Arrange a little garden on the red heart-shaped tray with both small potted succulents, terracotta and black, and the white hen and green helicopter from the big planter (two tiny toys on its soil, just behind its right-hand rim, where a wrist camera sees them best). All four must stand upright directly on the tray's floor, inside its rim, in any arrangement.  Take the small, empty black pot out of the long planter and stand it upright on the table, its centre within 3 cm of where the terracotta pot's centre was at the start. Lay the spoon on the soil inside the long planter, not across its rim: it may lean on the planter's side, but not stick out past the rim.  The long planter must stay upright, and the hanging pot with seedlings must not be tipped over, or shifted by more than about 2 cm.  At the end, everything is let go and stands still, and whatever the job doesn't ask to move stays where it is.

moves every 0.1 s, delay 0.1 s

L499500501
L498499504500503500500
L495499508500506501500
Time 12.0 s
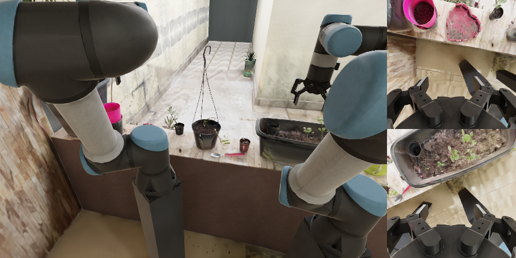C533 R607593424500600498580499440085 L411581454499600500600501495085

L492498513500511501500
L488498519500516502500
L484497524500520502500
L481497530500525503500
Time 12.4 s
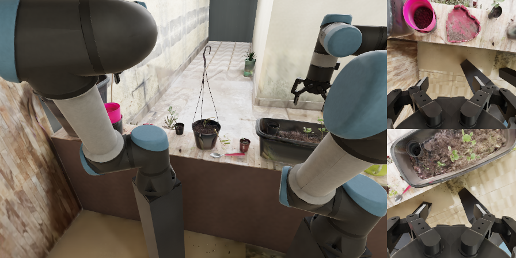C533 R607593424500600498580499440085 L409581458498600501599502485085

L477497535500528503500
L474498539500532504500
L471499543499535504500
L468501546499538505500
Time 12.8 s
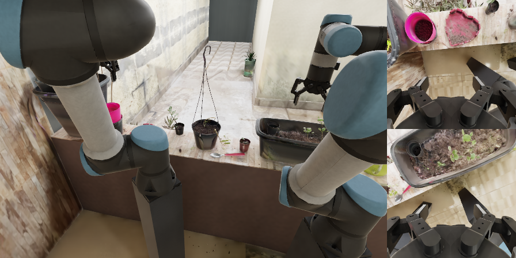C533 R607593424500600498580499440085 L404580466496600502592505462085

L466502549498540505500
L463504551498541506500
L462506553497542506500
L460508553497543506500
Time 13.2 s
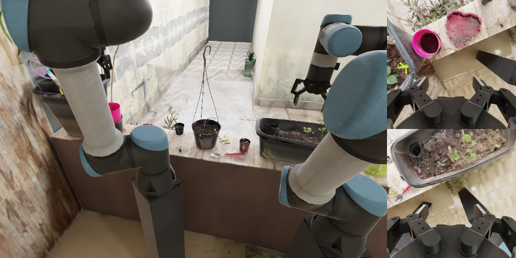C533 R607593424500600498580499440085 L396580478492600502575508434085

L459511553496544506500
L458513553496544506500
L458515552495543506500
L458517550495542506500
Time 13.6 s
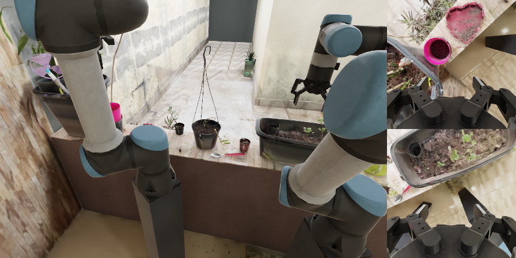C533 R607593424500600498580499440085 L386582491488599503545509411085

L459518547495540506500
L461519544495538506500
L463520541495536506500
L465520537495533506500
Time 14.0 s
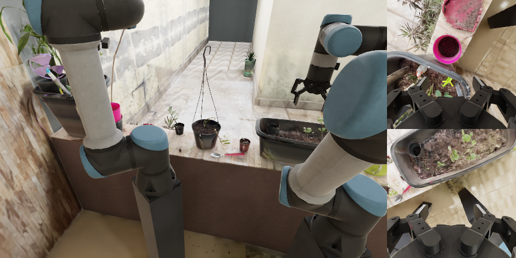C533 R607593424500600498580499440085 L377586502484599504514507401085

L468519533495530505500
L472518528495526504500
L476516524495522504500
L481513519496518503500
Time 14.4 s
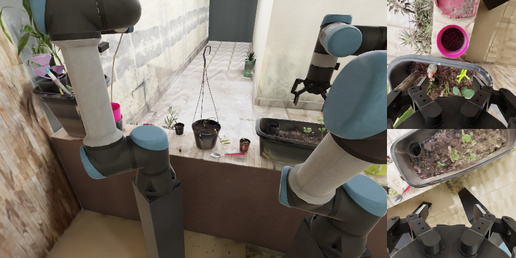C533 R607593424500600498580499440085 L369590510481598505489503401085

L486510513497513502500
L491507508498508501500
L494505504499504501500
L497504502
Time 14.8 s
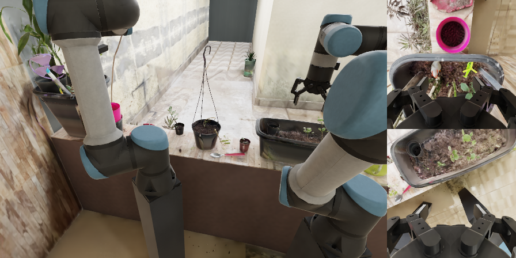C533 R607593424500600498580499440085 L366592513480598505479500402085

L498503501
L499502500
L499502500
hold
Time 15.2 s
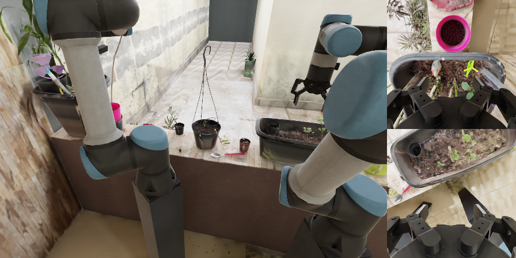C533 R607593424500600498580499440085 L366592514479598505478500402085

hold
hold
hold
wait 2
L500505503500501500463
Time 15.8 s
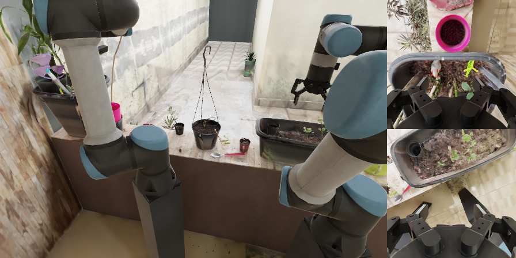C533 R607593424500600498580499440085 L366593513479598505478500402085

L500509507500501500463
L500514511500501500463
L500515512
L501517514500501500477
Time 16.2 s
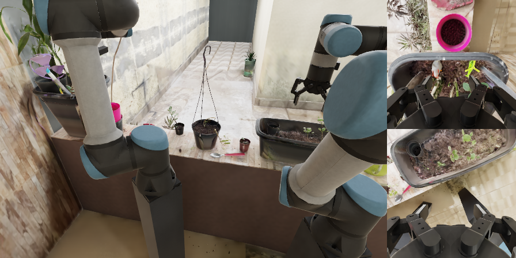C533 R607593424500600498580499440085 L365595515479598505478500402056

L501517516500501500492
L501517517
L501516517
L501516517
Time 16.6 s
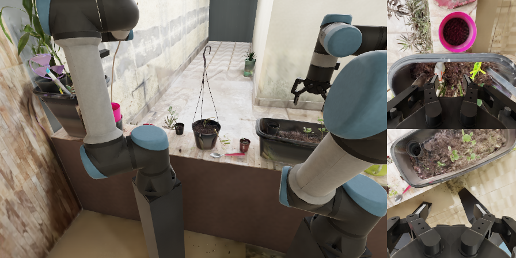C533 R607593424500600498580499440085 L365599518480598505477500403048

L501517517
L501517517
L500516516
L500516514
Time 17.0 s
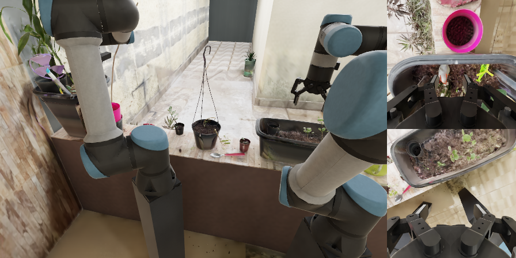C533 R607593424500600498580499440085 L365603522480598505477500403048

L499516511
L499515508
L499514506
L499514505
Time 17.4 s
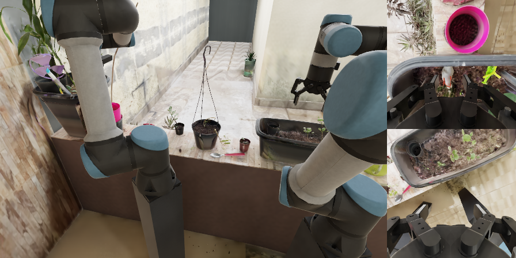C533 R607593424500600498580499440085 L365607524479598505477500403048

L499513504
L499512503
L499511502
L499510501
